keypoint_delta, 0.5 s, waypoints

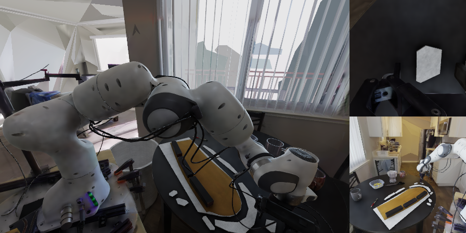R 392 615 353, 0 100 1, -76 0 65, 77. Camera 627, 0 39 92, 100 0 0

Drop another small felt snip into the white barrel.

R497501501504501497497501503
